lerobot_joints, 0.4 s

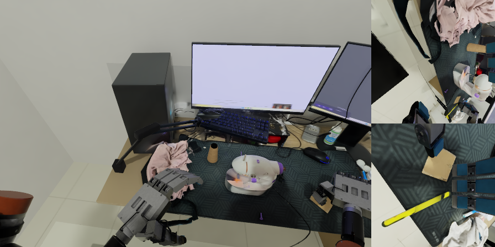R joints 103 -61 25 85 -60 -90 -76, 457 -554 48, -4 -12 -99, -35 93 -10, 34, tips -99 -63 137, -99 -111 135, -72 -125 131, -47 -143 128. L joints -121 -86 13 105 70 -70 72, 344 23 155, 0 -42 -91, 99 -10 5, 145, tips -105 36 147, -158 206 126, -127 222 126, -95 235 127. Torso joints 525. Base. Camera 128 1 744, 75 1 -66, 0 -100 -1
{"right_j1.pos": 102.6, "right_j2.pos": -60.7, "right_j3.pos": 24.5, "right_j4.pos": 84.6, "right_j5.pos": -60.0, "right_j6.pos": -90.4, "right_j7.pos": -76.0, "right_grip.pos": 24, "right_thumb_x.pos": -99.3, "right_thumb_y.pos": -63.3, "right_thumb_z.pos": 137.4, "right_index_x.pos": -98.8, "right_index_y.pos": -110.6, "right_index_z.pos": 135.2, "right_middle_x.pos": -72.0, "right_middle_y.pos": -125.5, "right_middle_z.pos": 130.7, "right_ring_x.pos": -46.9, "right_ring_y.pos": -142.9, "right_ring_z.pos": 128.3, "left_j1.pos": -120.9, "left_j2.pos": -86.1, "left_j3.pos": 13.1, "left_j4.pos": 104.6, "left_j5.pos": 69.8, "left_j6.pos": -69.8, "left_j7.pos": 71.6, "left_grip.pos": 100, "left_thumb_x.pos": -104.5, "left_thumb_y.pos": 35.9, "left_thumb_z.pos": 147.0, "left_index_x.pos": -157.6, "left_index_y.pos": 205.6, "left_index_z.pos": 126.2, "left_middle_x.pos": -127.0, "left_middle_y.pos": 221.7, "left_middle_z.pos": 126.1, "left_ring_x.pos": -94.7, "left_ring_y.pos": 234.7, "left_ring_z.pos": 126.7, "t1.pos": 525.1, "forward.pos": 0.0, "left.pos": 0.0, "turn_left.pos": 0.0}

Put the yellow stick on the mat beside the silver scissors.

{"right_j1.pos": 98.4, "right_j2.pos": -68.3, "right_j3.pos": 33.6, "right_j4.pos": 79.7, "right_j5.pos": -69.3, "right_j6.pos": -92.8, "right_j7.pos": -74.5, "right_grip.pos": 25, "right_thumb_x.pos": -99.3, "right_thumb_y.pos": -63.3, "right_thumb_z.pos": 137.4, "right_index_x.pos": -98.8, "right_index_y.pos": -110.6, "right_index_z.pos": 135.2, "right_middle_x.pos": -72.0, "right_middle_y.pos": -125.5, "right_middle_z.pos": 130.7, "right_ring_x.pos": -46.9, "right_ring_y.pos": -142.9, "right_ring_z.pos": 128.3, "left_j1.pos": -120.9, "left_j2.pos": -86.1, "left_j3.pos": 13.1, "left_j4.pos": 104.6, "left_j5.pos": 69.8, "left_j6.pos": -69.8, "left_j7.pos": 71.6, "left_grip.pos": 100, "left_thumb_x.pos": -104.4, "left_thumb_y.pos": 35.7, "left_thumb_z.pos": 147.1, "left_index_x.pos": -157.6, "left_index_y.pos": 205.6, "left_index_z.pos": 126.2, "left_middle_x.pos": -126.9, "left_middle_y.pos": 221.6, "left_middle_z.pos": 126.2, "left_ring_x.pos": -94.6, "left_ring_y.pos": 234.5, "left_ring_z.pos": 126.8, "t1.pos": 525.1, "forward.pos": 0.0, "left.pos": 0.0, "turn_left.pos": 0.0}
